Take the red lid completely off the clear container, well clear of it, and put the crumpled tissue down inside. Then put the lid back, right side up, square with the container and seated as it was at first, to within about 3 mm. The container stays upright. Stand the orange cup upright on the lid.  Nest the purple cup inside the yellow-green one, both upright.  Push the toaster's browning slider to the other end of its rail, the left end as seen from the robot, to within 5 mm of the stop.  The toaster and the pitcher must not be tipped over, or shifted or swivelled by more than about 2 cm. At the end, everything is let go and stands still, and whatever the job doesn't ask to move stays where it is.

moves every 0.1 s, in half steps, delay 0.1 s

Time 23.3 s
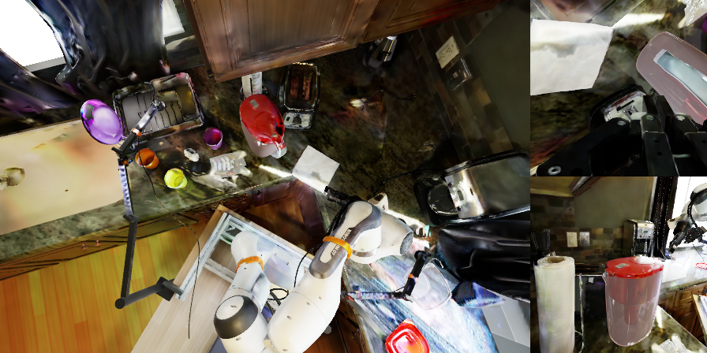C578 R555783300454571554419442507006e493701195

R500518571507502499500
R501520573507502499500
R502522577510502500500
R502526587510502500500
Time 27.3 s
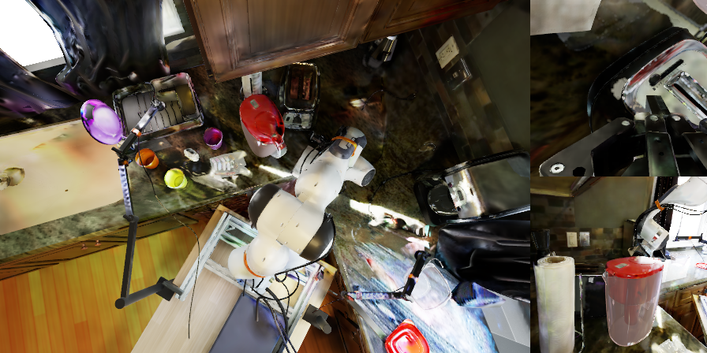C578 R548818362455561566424436507001e515694262

hold
R489520506
R479540516
R474556522
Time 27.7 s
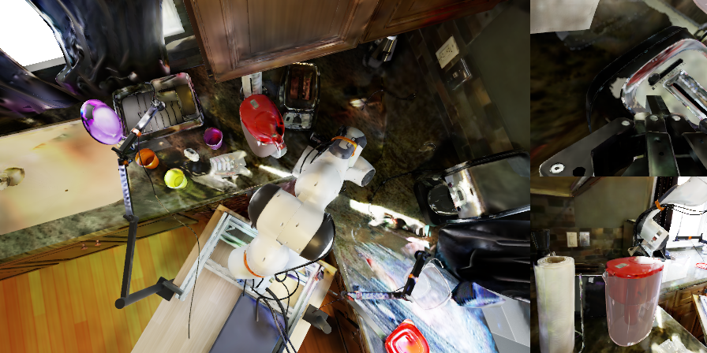C578 R547818363455559567424435506001e515695264

R472568526
R481558528
R491542530
R497524528
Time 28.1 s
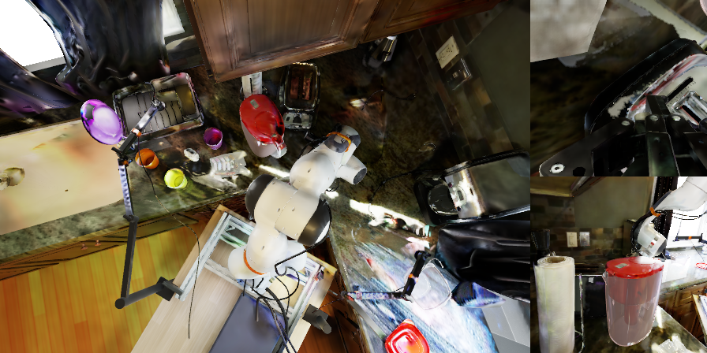C578 R542826367454560566424435506001e513698271

R497512525
R494506522
R492504519
R488504514
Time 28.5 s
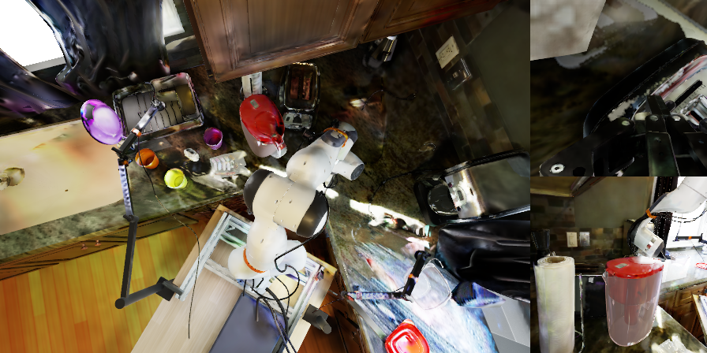C578 R541827370454560566424436506001e512699274

R486504511
R483504508
R479504509
R472504509
